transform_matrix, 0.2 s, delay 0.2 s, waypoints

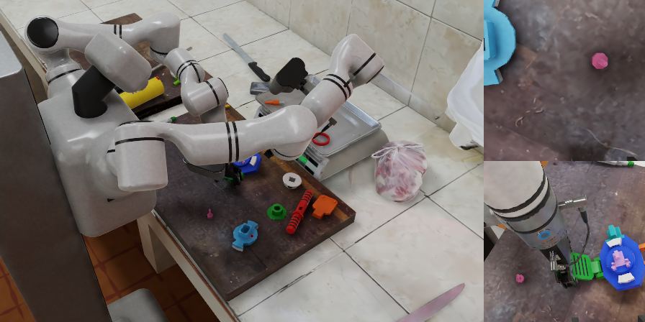R 359 -147 226, -21 45 -87, 91 42 0, 58. L 280 -52 76, 20 12 -97, -49 87 0, 50. Camera -221 -833 1010, 42 60 -68, 82 -58 0
right matrix: -0.368 0.905 -0.213 0.359 0.785 0.425 0.452 -0.147 0.499 -0.001 -0.866 0.226; gripper: 0.058
left matrix: -0.847 -0.492 0.201 0.280 -0.478 0.871 0.117 -0.052 -0.232 0.003 -0.973 0.076; gripper: 0.050

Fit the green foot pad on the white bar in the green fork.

right matrix: -0.375 0.904 -0.205 0.360 0.785 0.427 0.449 -0.147 0.494 0.007 -0.869 0.226; gripper: 0.059
left matrix: -0.847 -0.496 0.193 0.275 -0.481 0.868 0.121 -0.054 -0.227 0.010 -0.974 0.059; gripper: 0.047
